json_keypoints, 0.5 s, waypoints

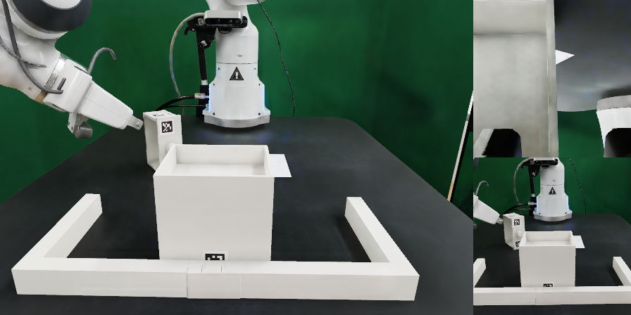R 304 -206 92, -42 71 -57, -86 -52 -1, 33. Camera 949 -24 244, -94 2 -33, 2 100 1
{"arm": {"points": [353.9, -290.7, 160.5, 326.6, -191.9, 92.7, 281.2, -219.3, 91.9]}}

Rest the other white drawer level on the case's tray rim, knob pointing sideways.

{"arm": {"points": [340.6, -264.2, 140.4, 315.5, -165.5, 71.4, 269.0, -192.8, 70.4]}}
